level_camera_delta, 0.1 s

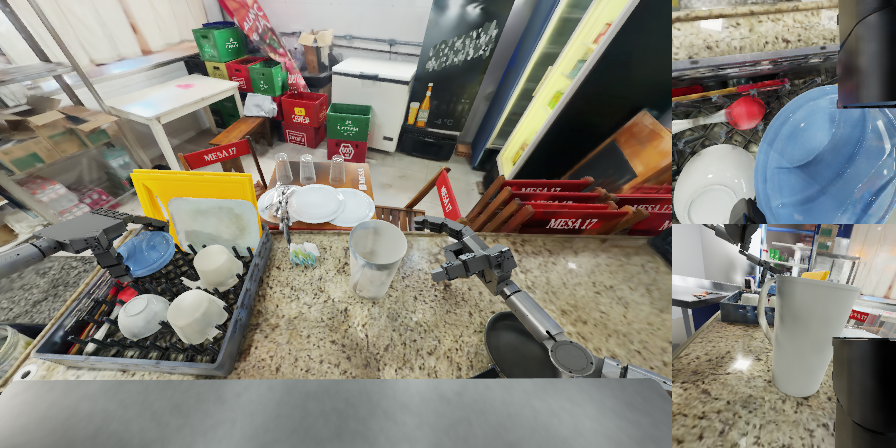R 252 505 332, -94 31 -16, -10 -69 -72, 162, tips -101 3 163, -215 -173 119, -194 -198 119, -51 -80 42, -35 -101 41. L -611 575 388, 5 97 -24, -43 24 87, 134, tips -103 11 160, -189 171 120, -159 188 130, -47 84 40, -28 103 41. Base. Camera 744, 0 73 68, 100 -1 0

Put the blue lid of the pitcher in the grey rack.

R500500500500500500500t500500500i500500500m500500500r500500500l500500500 L500512500500500500490t500500500i500500500m499501500r500500500l500500500 B500500500
